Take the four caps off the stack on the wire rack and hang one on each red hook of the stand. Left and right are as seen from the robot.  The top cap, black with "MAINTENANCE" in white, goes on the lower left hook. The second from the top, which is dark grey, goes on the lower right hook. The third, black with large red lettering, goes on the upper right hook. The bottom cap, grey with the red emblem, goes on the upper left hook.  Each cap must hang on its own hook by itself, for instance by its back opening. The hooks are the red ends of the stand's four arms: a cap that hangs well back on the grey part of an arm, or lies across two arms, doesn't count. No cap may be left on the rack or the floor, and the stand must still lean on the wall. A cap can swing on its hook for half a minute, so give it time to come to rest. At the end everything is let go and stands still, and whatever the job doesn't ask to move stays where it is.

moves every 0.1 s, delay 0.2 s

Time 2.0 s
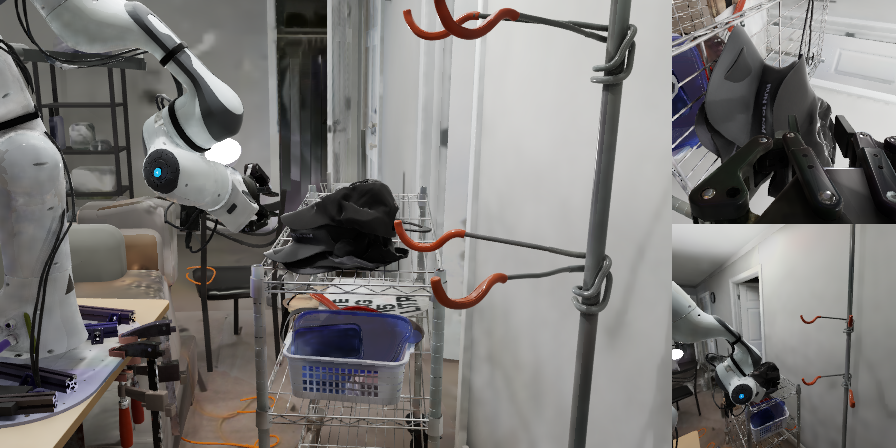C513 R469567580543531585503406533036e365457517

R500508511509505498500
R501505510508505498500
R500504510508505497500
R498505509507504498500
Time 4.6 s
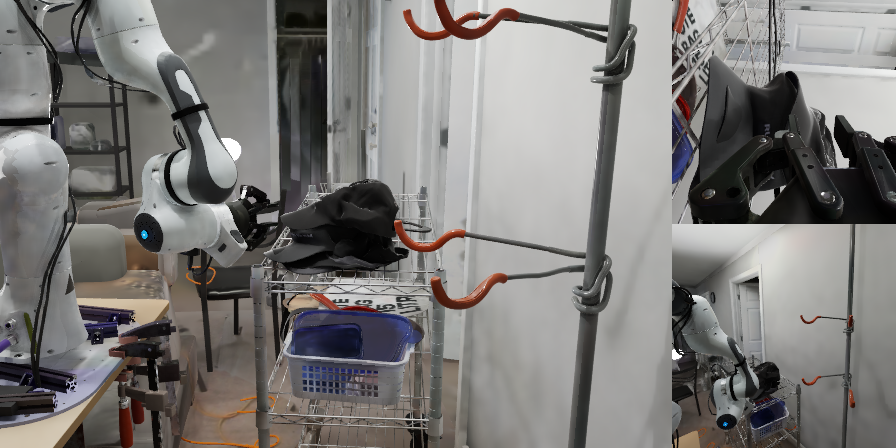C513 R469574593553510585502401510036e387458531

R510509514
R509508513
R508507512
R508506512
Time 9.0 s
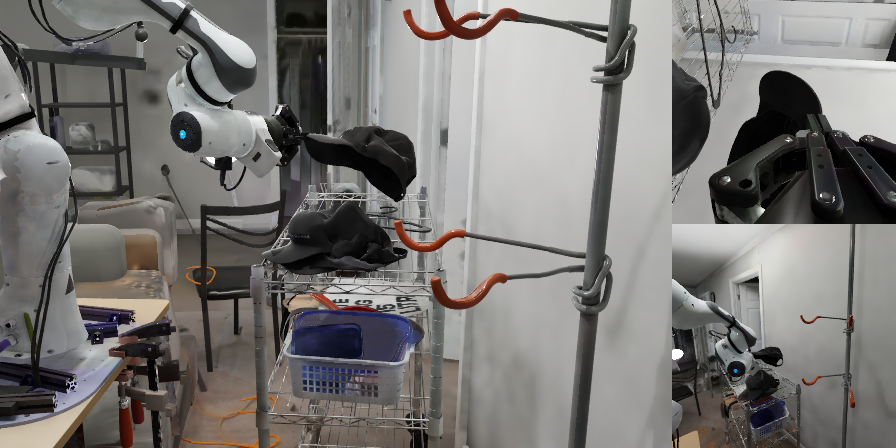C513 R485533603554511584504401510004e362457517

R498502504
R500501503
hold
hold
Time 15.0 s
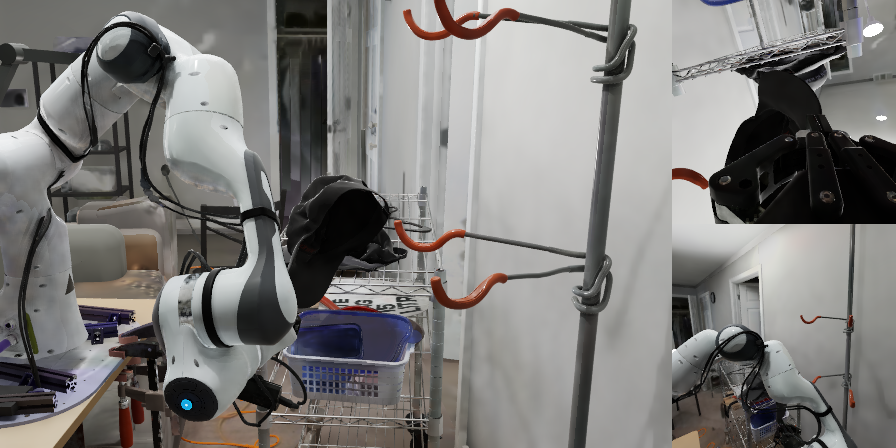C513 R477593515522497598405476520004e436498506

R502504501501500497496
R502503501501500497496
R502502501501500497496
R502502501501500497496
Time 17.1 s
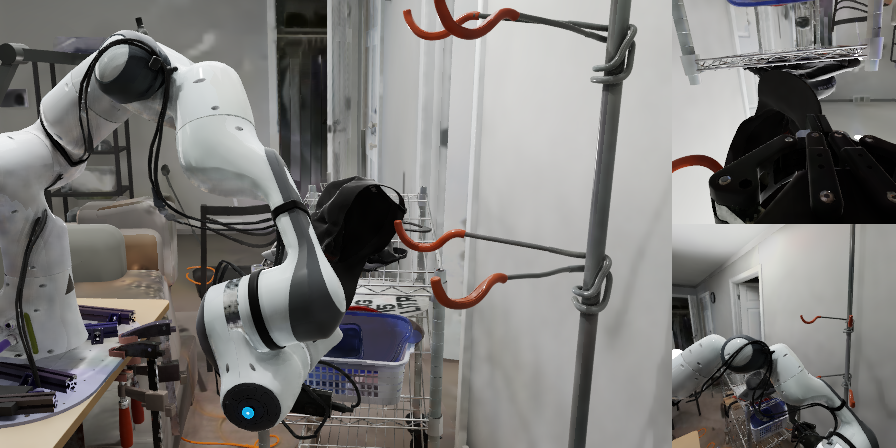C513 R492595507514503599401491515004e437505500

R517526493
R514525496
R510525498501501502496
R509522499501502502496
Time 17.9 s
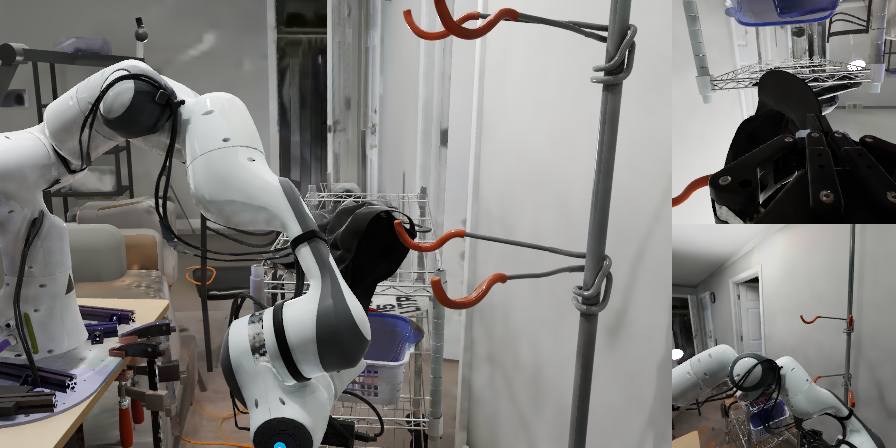C513 R497606504511505599401493512004e439516495

R504511499
R503512500
R503512501
R503510501
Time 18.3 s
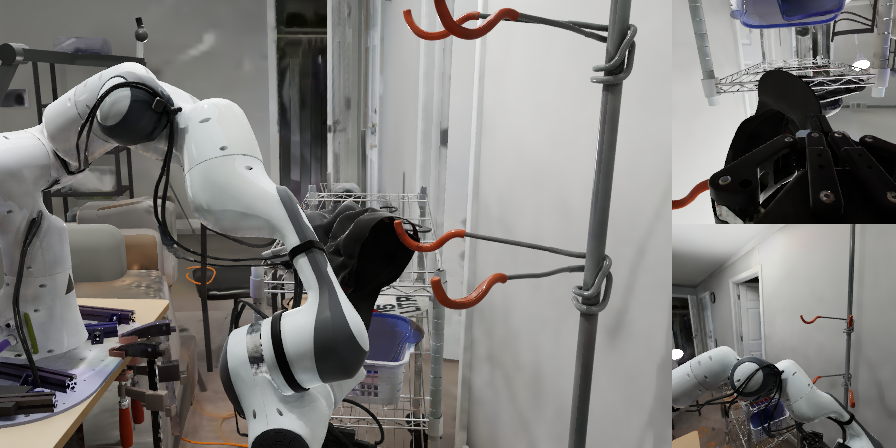C513 R498609503513504599401493513004e439518493

R503507501
R503505501
R503503501
R503503501
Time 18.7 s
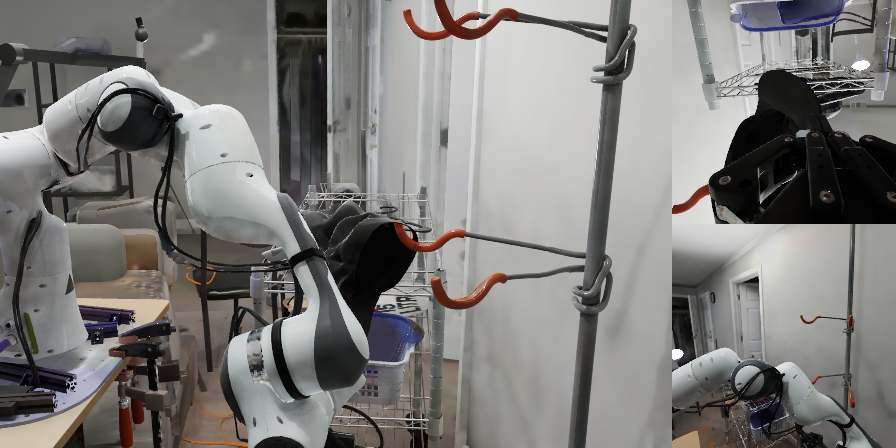C513 R498611503513504599401493513004e439520493

R503503500
R503502500
R503501500
R503501500
R502500500
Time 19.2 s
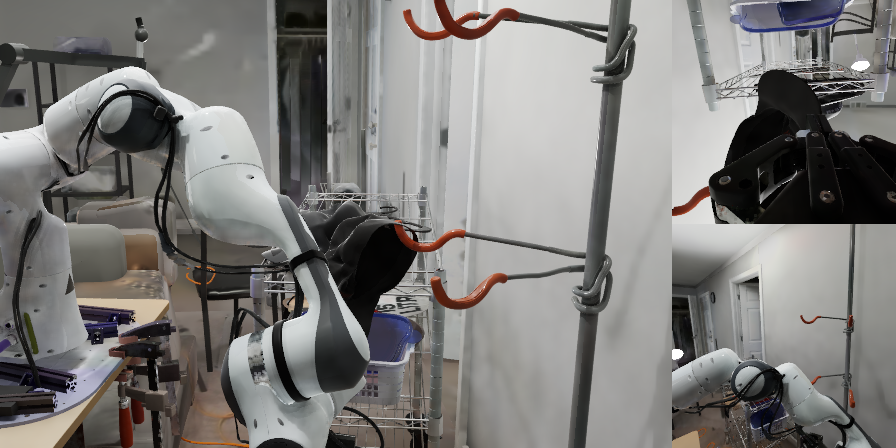C513 R498611504513504599401492513004e439520493

R502499499
hold
hold
hold
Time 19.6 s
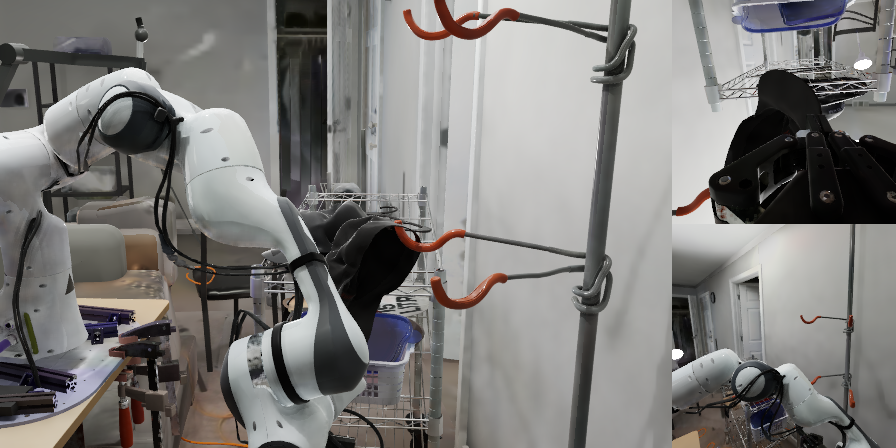C513 R498612504514503599401491514004e439521493

hold
hold
R499499500500499500540
R499499500500499500540
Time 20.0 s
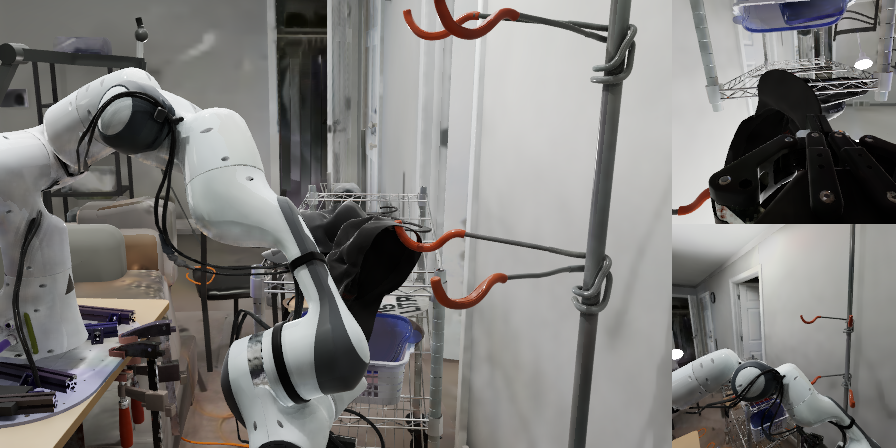C513 R499612503514503599401491514004e439521493

R499499498500499500540
R498499496500500500540
R494500488500500500540
R491500480500500500540
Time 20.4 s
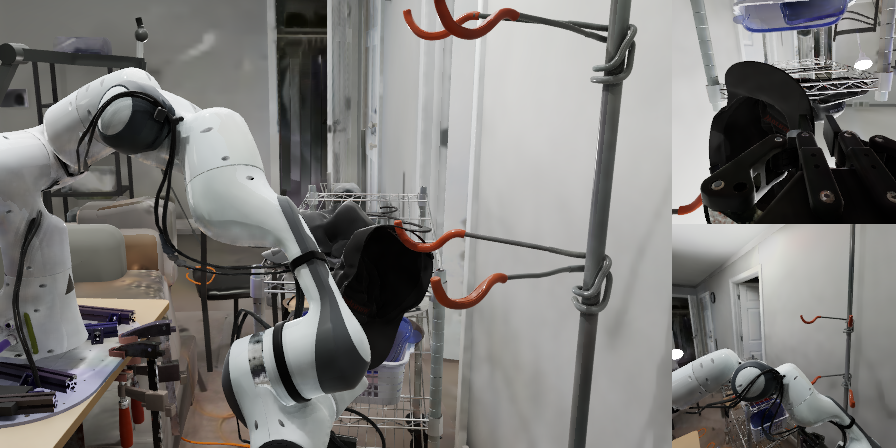C513 R499611503514504599401492514021e439521492

R488499476500499500540
R487499476500498500540
R486500480501497501536e492506483
R486501485501496501528e493506485
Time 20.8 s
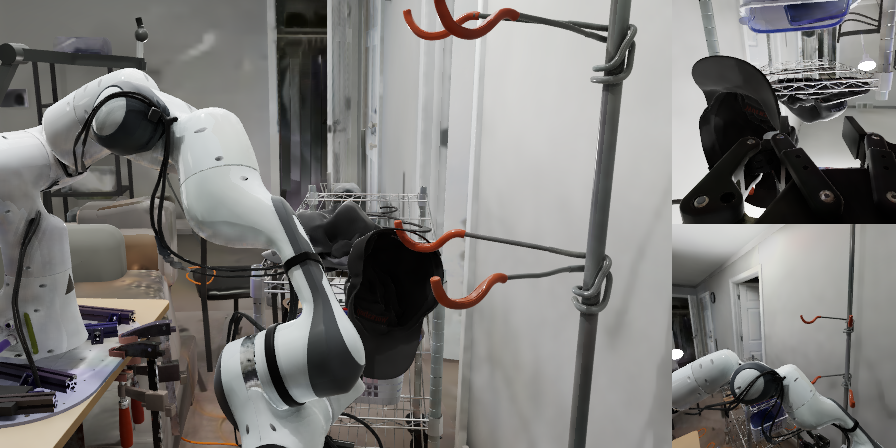C513 R499611498516504599402492517055e438521490

R486501489501496501520
R488501492501496501511
R488500493500496501500
R488500494501495500500
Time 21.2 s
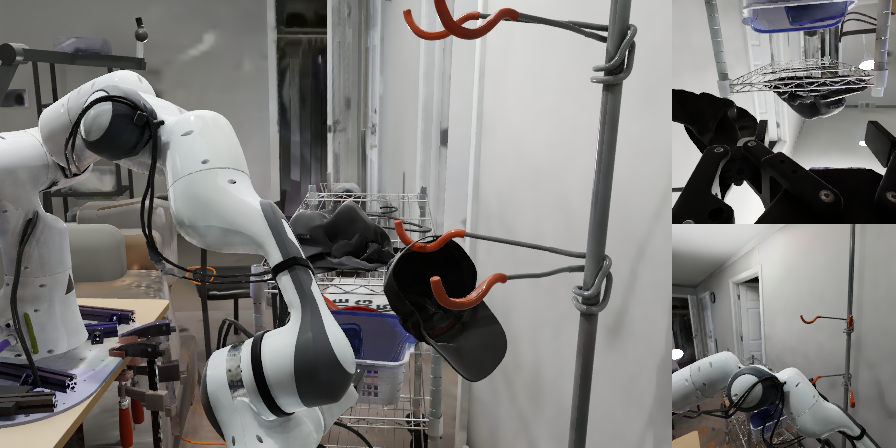C513 R497611493517504598402492518086e436522486

R488499495501495500500
R489500497501495500500
R489501499501495501500
R490501501501495501500
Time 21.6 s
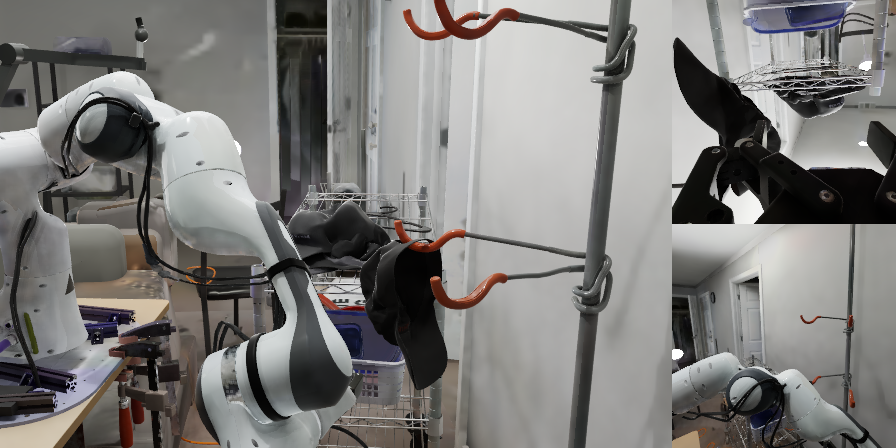C513 R496611490517504598402492518087e435523485

R490500502501496501500
R490500502501496501500
R490500502501496501500
R492500502500496500500
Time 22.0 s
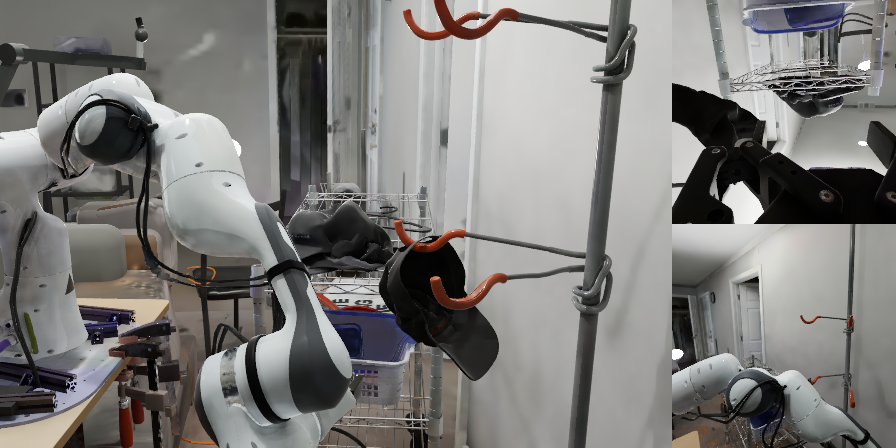C513 R496611490517504598402492517087e435523484

R495500501
R498500500
hold
hold
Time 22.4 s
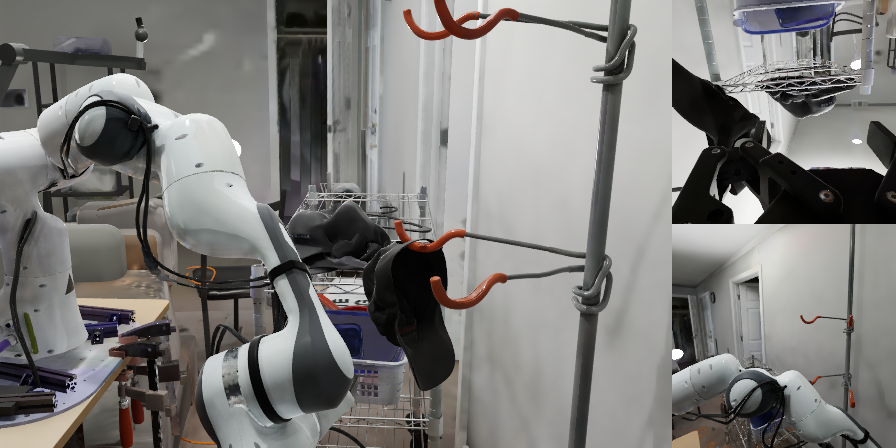C513 R494611490513504599401491514087e435524484

hold
hold
hold
hold
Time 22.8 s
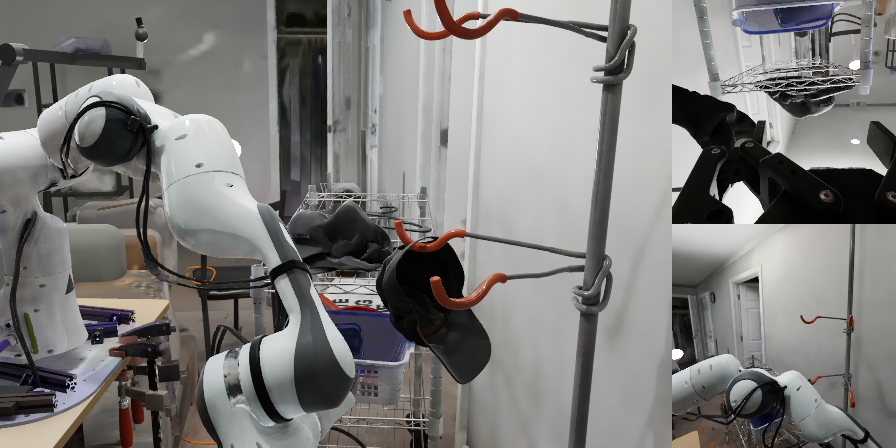C513 R494611490513504599401491513087e435524484

hold
hold
hold
R497490514499505506500
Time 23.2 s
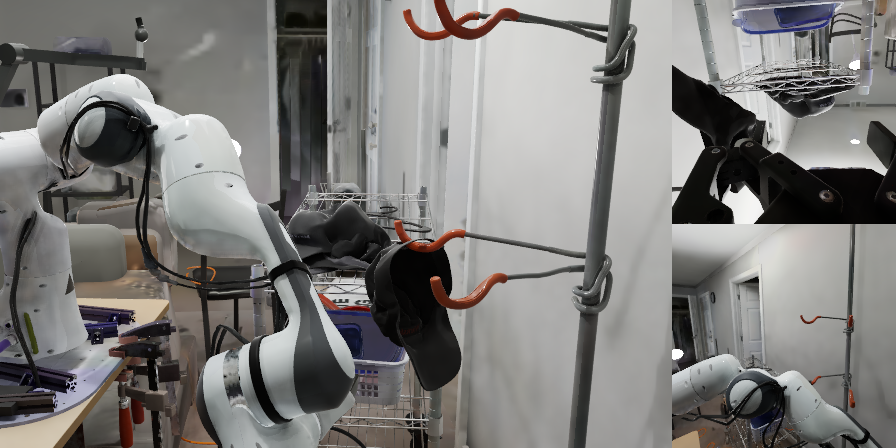C513 R494611490513504599401492513087e435524484

R493480527498510513500
R491470540497515519500
R491462548495518523500
R493456552494521524500
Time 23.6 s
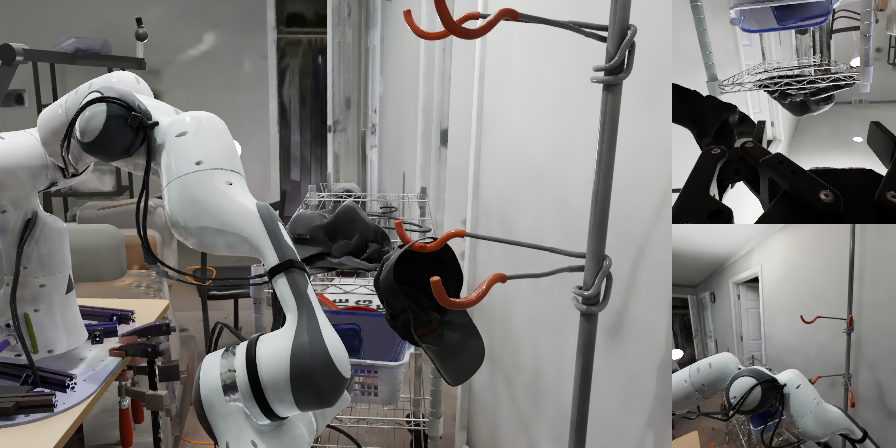C513 R492610493514504599402487515087e435520486

R491453553494523525500
R489453553494525525500e454396554
R487454552495525525500e441400551
R485455550495526525500
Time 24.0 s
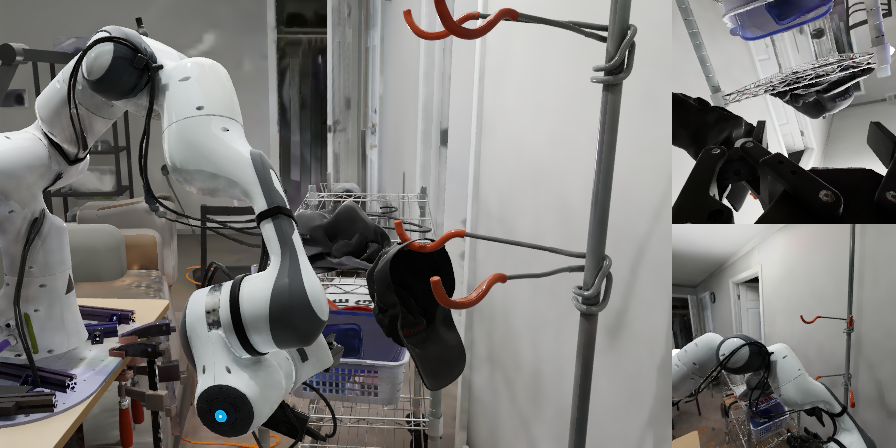C513 R490601505524512596409469527087e433499499

R484454549496526525500
R484455548496526525500
R484455547497525524500
R486456545497525524500
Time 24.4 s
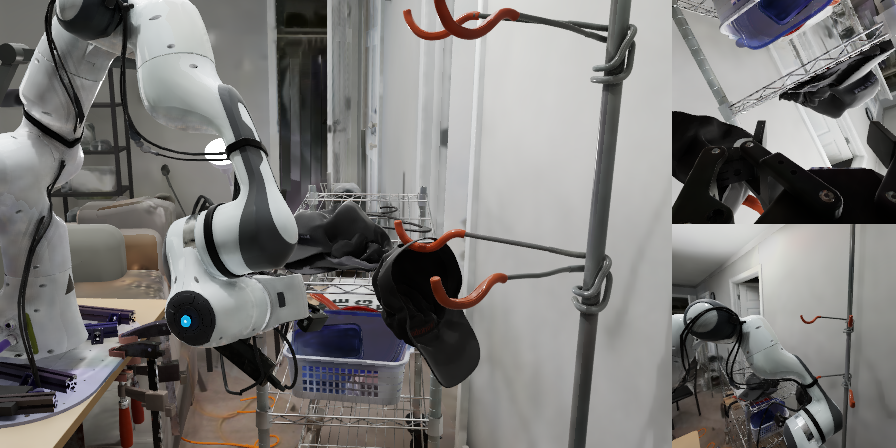C513 R488592519536525590424452544087e419477511

R487458543498525523500
R489460540499525523500
R490462538499525523500
R492466535499525523500
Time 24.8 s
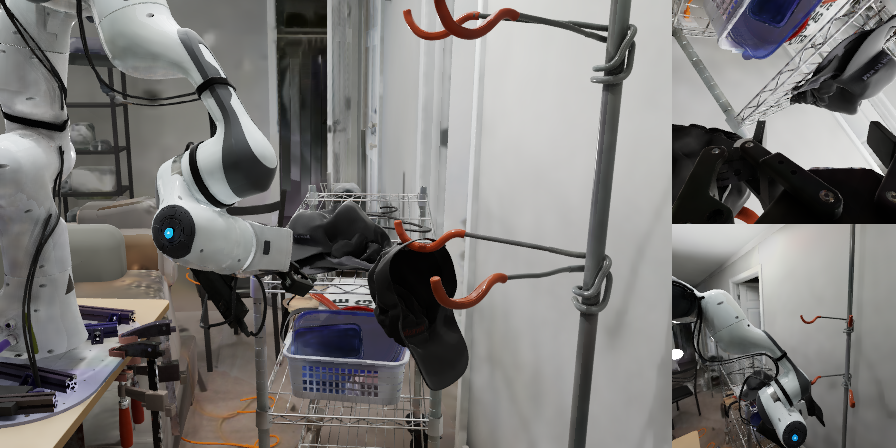C513 R486582532544540581445441559087e396462519

R494468533499524523500
R496472530499524522500
R498476527499524522500
R501481523499524523500
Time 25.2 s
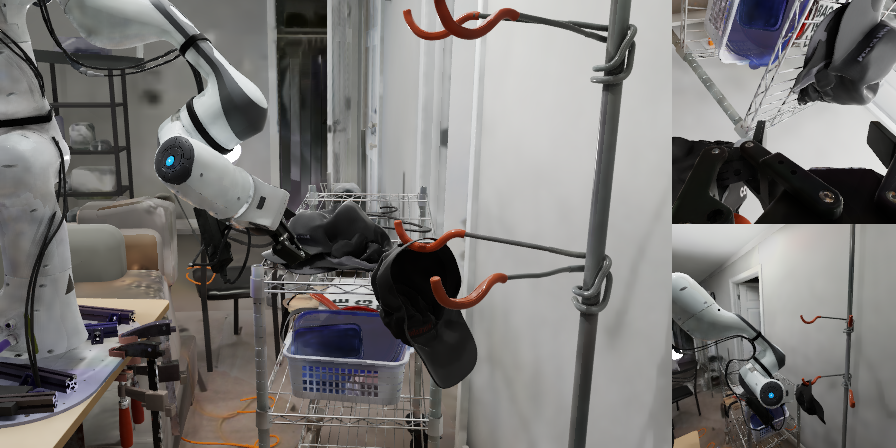C513 R487573543547553570470435570087e375456521

R503484521499523523500
R506488518498522523500
R510488516498522523500
R514488515498523523500
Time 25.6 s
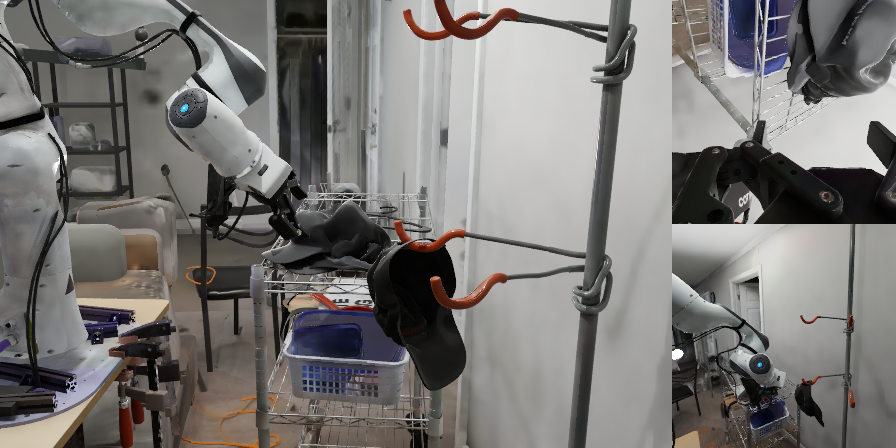C513 R488567552547565560497433575087e366456523

R516489515498523523500
R518490514497523522500
R520492512497523522500
R522494512497524522500
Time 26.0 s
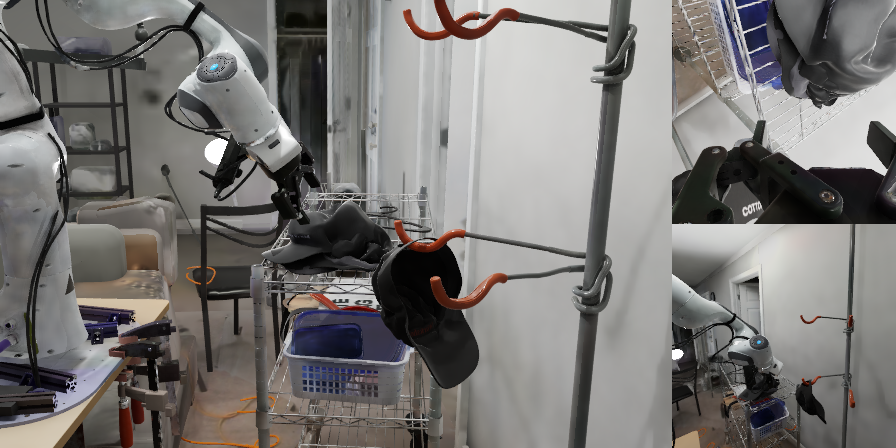C513 R491563559540577550523439576087e365456526

R522494514498523523500
R521494516499523524500
R522493517499522524500
R522492517499522524500
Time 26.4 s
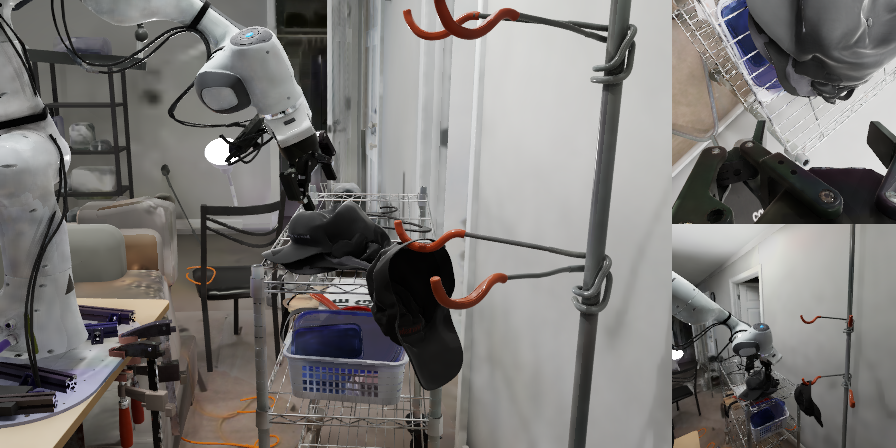C513 R496560564531586539547450572087e369456530

R522492518499522524500
R522492519498522524500
R523492520498522524500
R518495514499517517500
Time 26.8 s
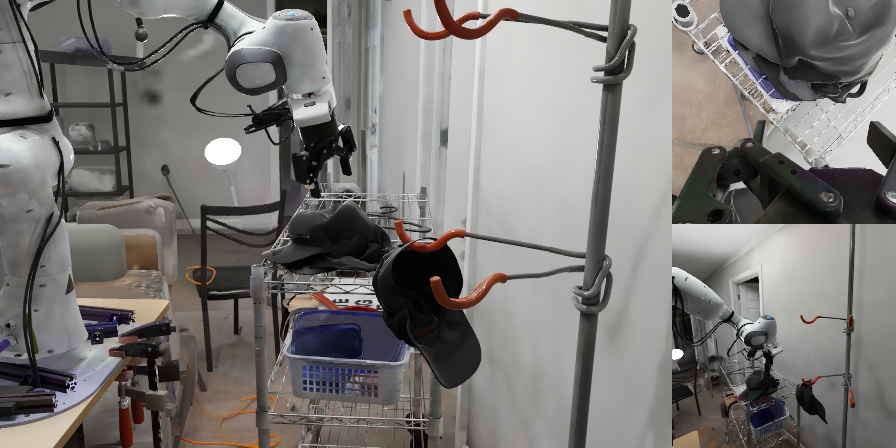C513 R501557570518593532569465564087e378456532

R518496514499516516500
R515497512499515516500
R513496513499515516500
R511496511499512512500
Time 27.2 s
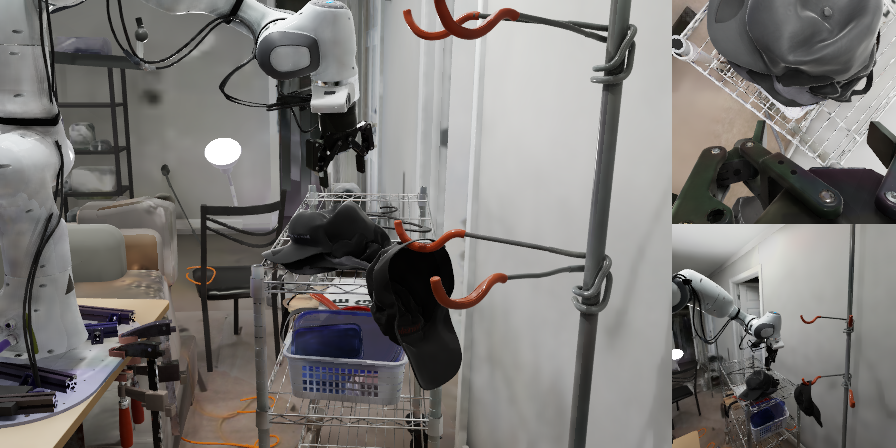C513 R506555574506596528581479554087e388458533

R510497511499511510500
R508498510499510509500
R506497510499510509500
R506497511499510510500
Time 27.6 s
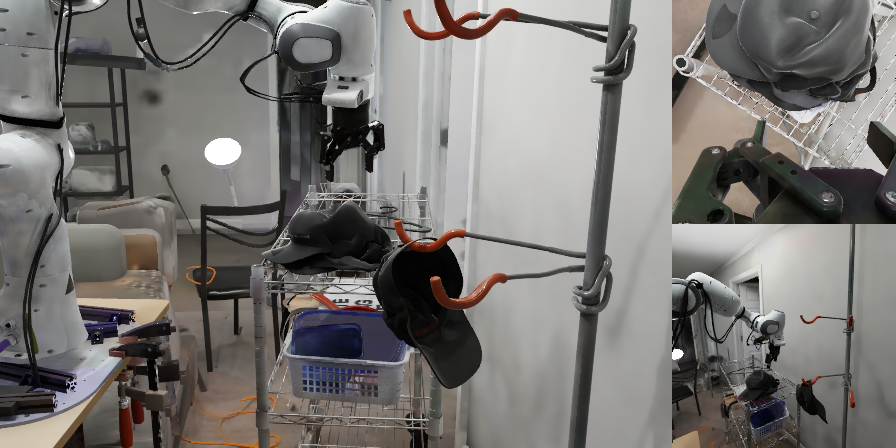C513 R509553576499596527587488547087e395461533

R506497511499510510500
R506497512499509509500
R505499510499508507500
R503500507499506505500
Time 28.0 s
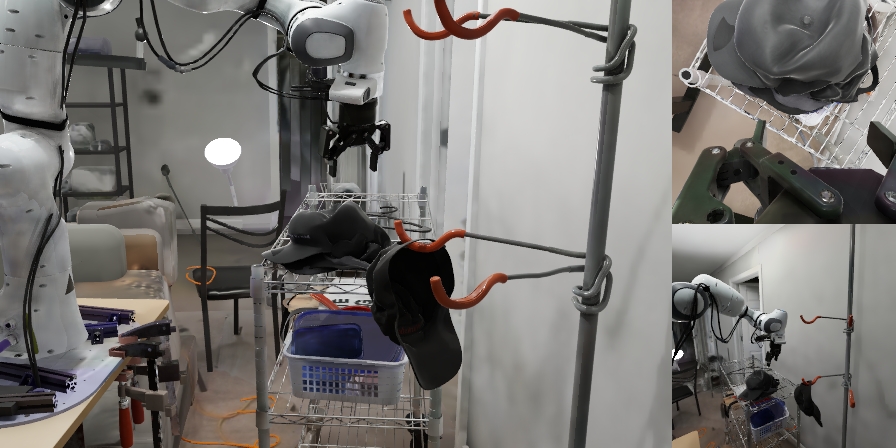C513 R510552578493596526591495542087e400462534

R501501505499505504500
R499500504499505503500
R499500504499505503500
R498500504499504502500
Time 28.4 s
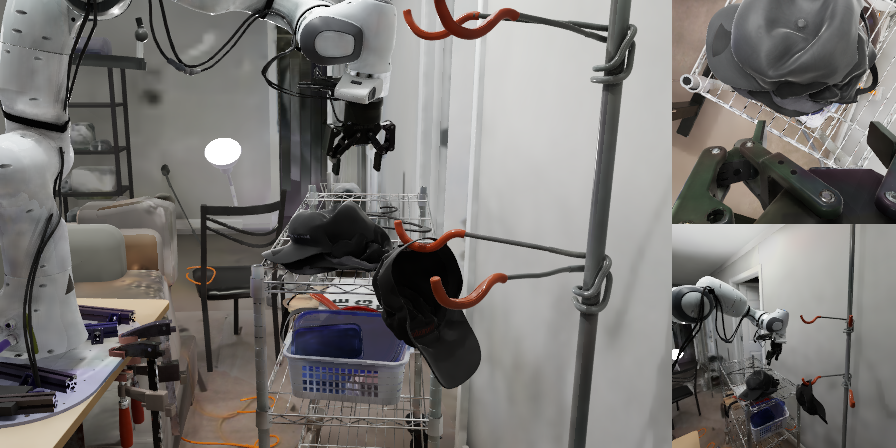C513 R512552579491596526592498540087e403464534

R498500504499503502500
R499501502
hold
hold
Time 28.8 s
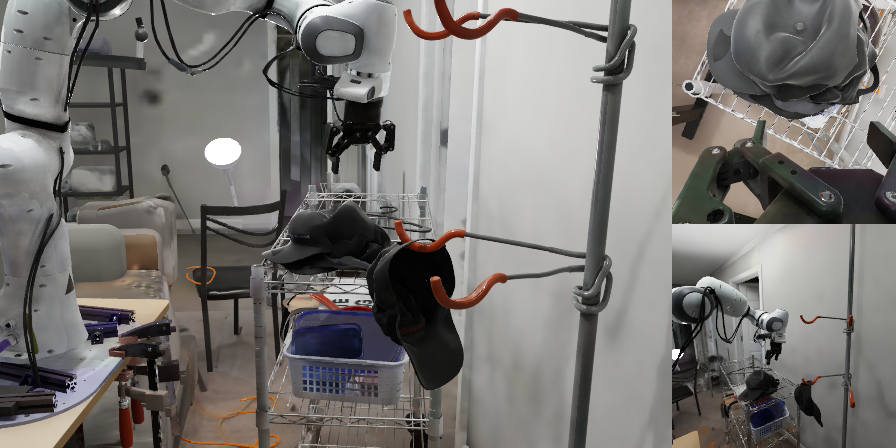C513 R511552580490596526593500537087e403464534

hold
hold
hold
hold
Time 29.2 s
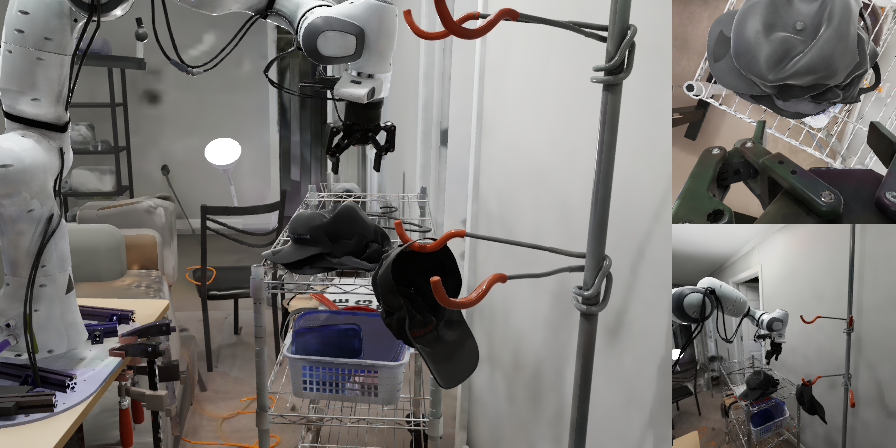C513 R511552580489596525593501536087e404464535

hold
hold
hold
hold
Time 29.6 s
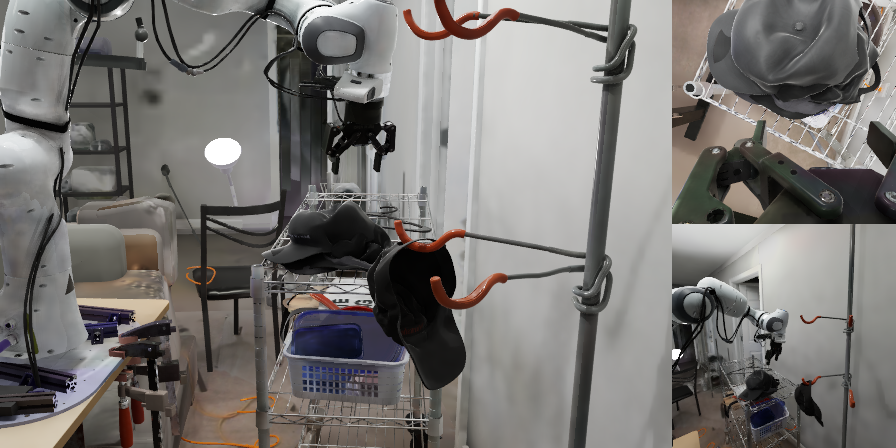C513 R511552580489596525593501536087e404464535

hold
hold
hold
hold
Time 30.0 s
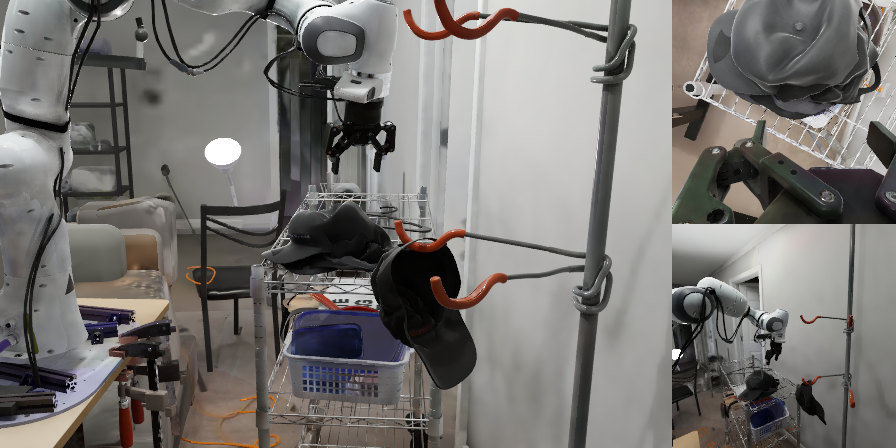C513 R511552580489596525593501537087e404464535

hold
hold
hold
hold
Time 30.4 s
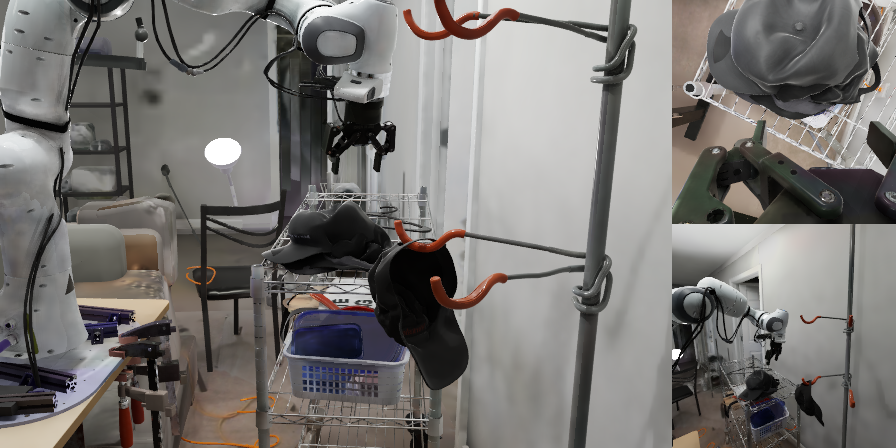C513 R511552580489596525593501537087e404464535

hold
hold
hold
hold
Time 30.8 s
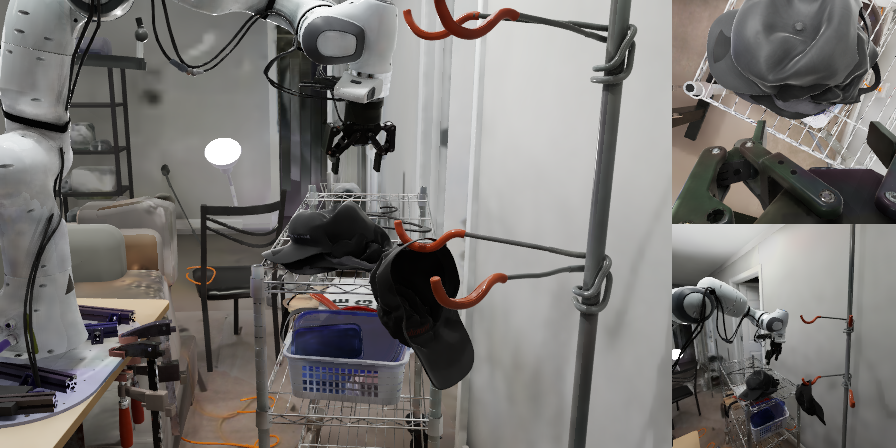C513 R511552580489596525593501537087e404464535

hold
hold
hold
hold
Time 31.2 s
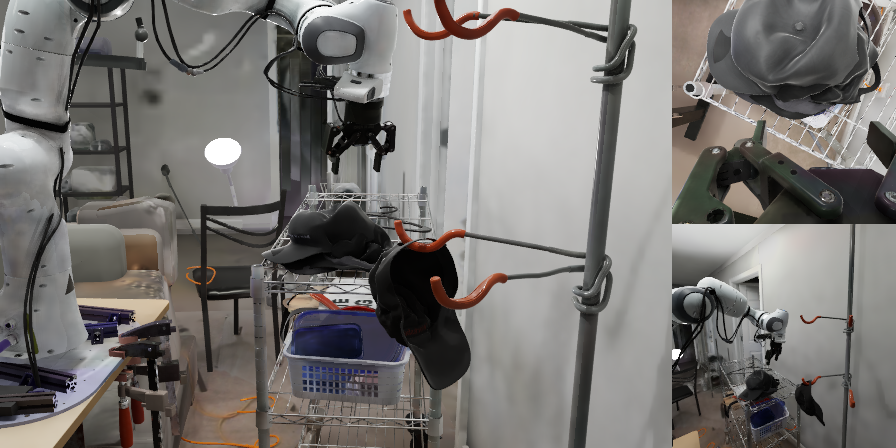C513 R511552580489596525593501537087e404464535

hold
hold
hold
hold
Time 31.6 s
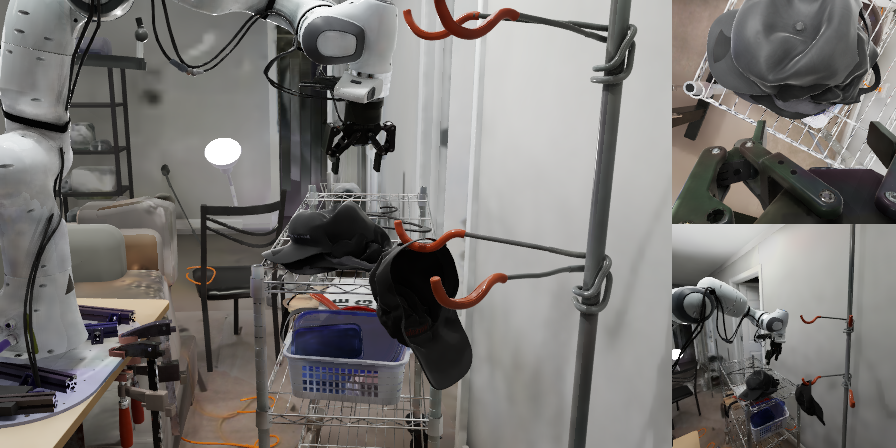C513 R511552580489596525593501537087e404464535

hold
hold
hold
hold
hold
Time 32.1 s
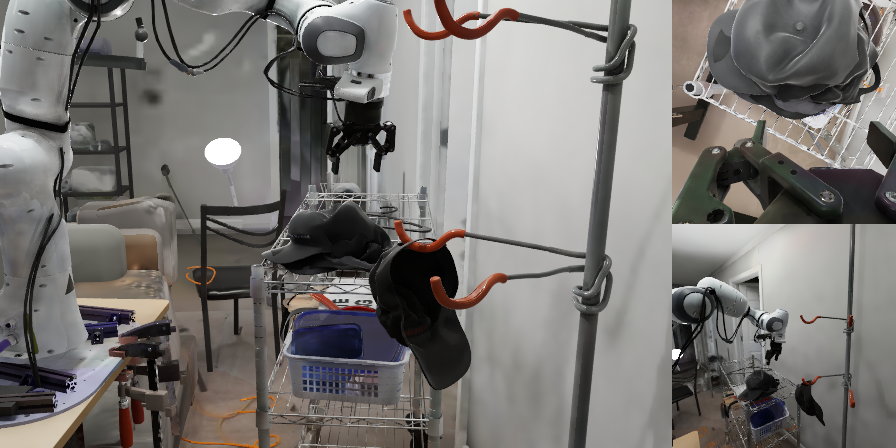C513 R511552580489596525593501537087e404464535

R504514495497500498500
R508528491494500497500
R512541488491500496500
R513537492492501496500
R515541494492502495500
R517543493491503494500
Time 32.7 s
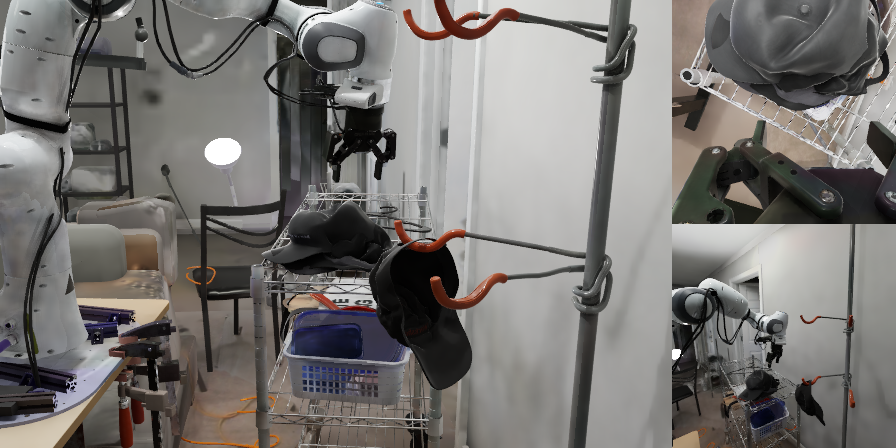C513 R512557577490598520592501538087e405465535

R518547491489503494500
R514537494491503495500
R513539497492503495500
R513542497493503495500
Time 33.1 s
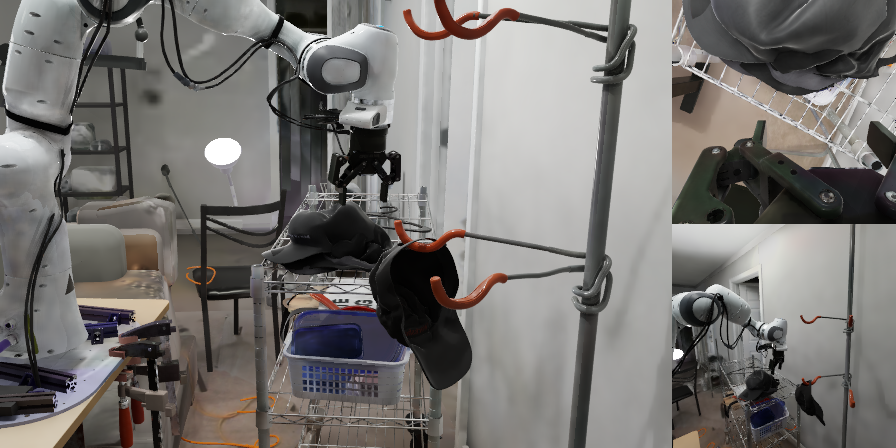C513 R515569574493599511592502539087e408467536

R513545496493503494500
R511550499494503495500
R509553501495503496500
R507547504496503496500
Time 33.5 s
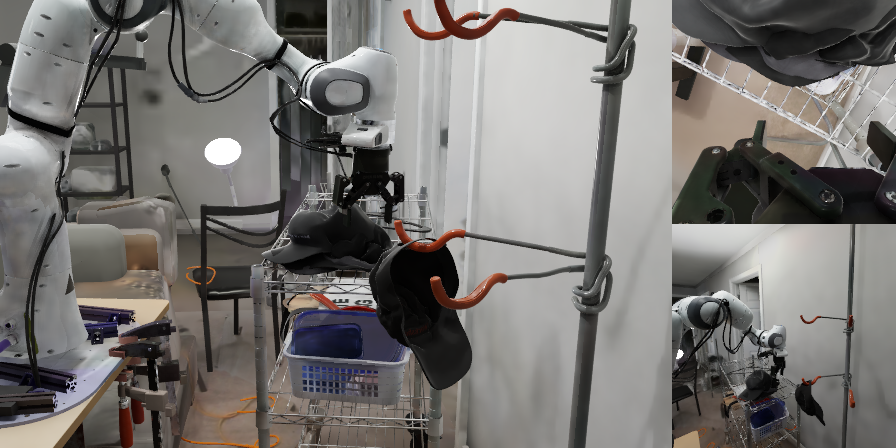C513 R518580572496600504592502539087e413470538

R505547507498503497500
R503547509499503497500
R502541509499503497500
R498532518499503497500
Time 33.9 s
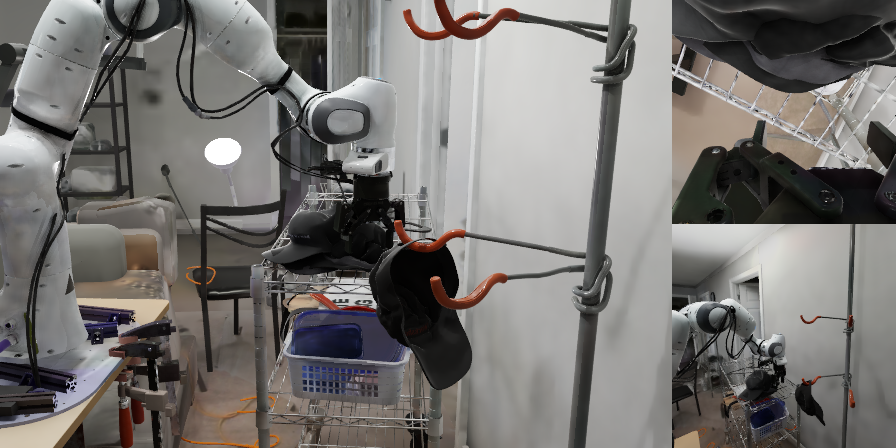C513 R518593572497600501592502539087e417474540

R495522527499502497500
R489512535499500497500
R485506538499498497500
R481504538499497497500
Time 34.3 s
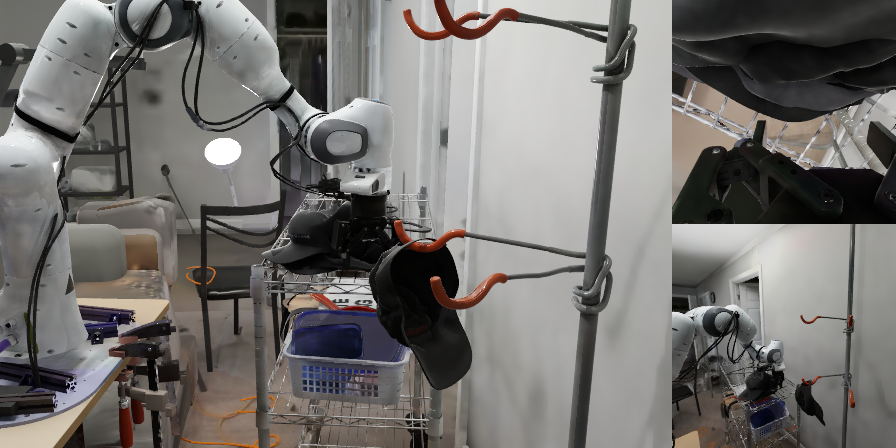C513 R517602577497600501592503539087e421477543

R479503537500496497500
R475503539501496497500e490494507
R472502540501495497500
R469502541501495498500
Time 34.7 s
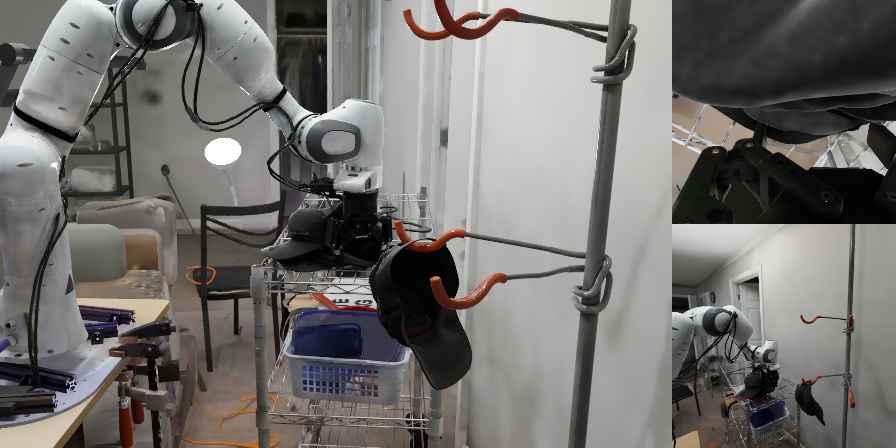C513 R513603586498600500590502544087e419477546

R468502540501495498500
R475502530500497498500
R476501527500497498500
R478501525500497498500
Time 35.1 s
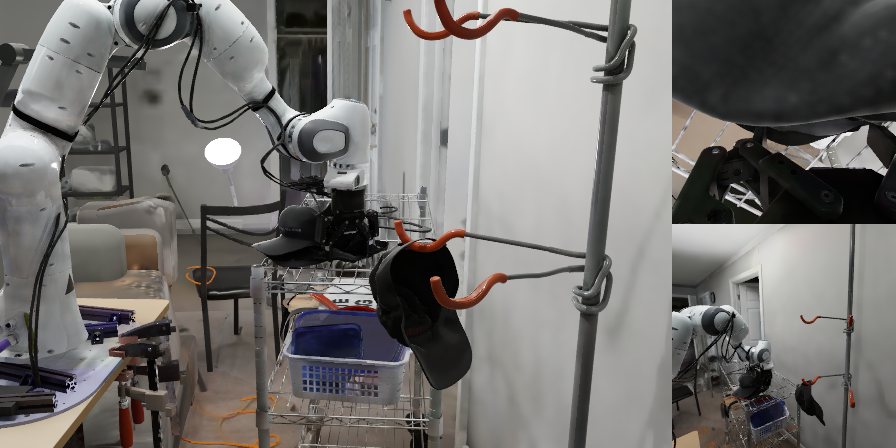C513 R507603596498600500586502551087e418476548

R478501525501497499500
R482501520
R482502519
R484502517501499498500
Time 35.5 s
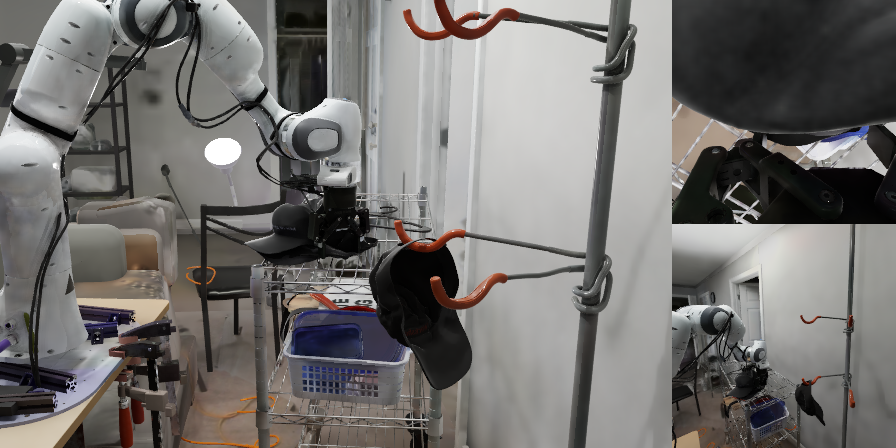C513 R503603602499600499584502555087e416475550

R484501517
R484501517
R484502517501500499500
R485502517501500499500
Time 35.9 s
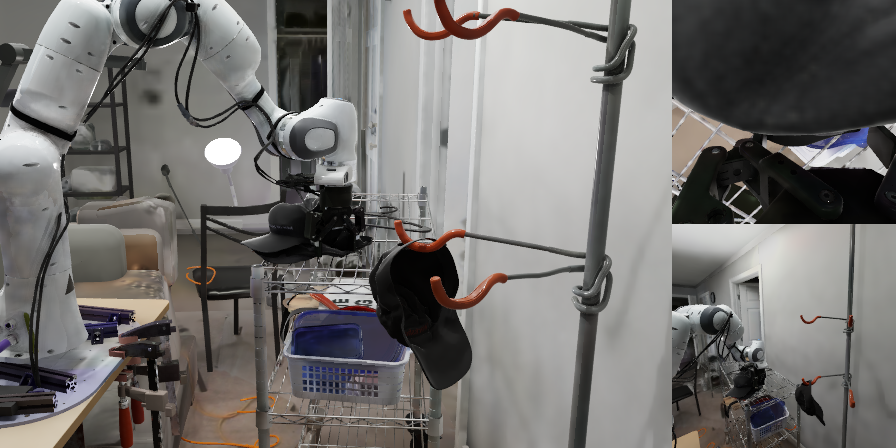C513 R501603605499600499582502557087e416475551

R485502516
R486502515501500499500
R487502513
R489502510
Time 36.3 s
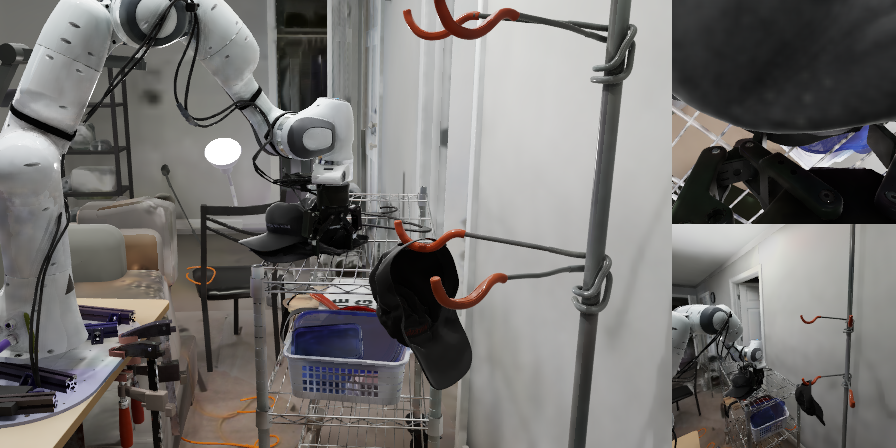C513 R499603607499600499581502559087e415475551

R490502509
R490502508
R491502508
R492502506
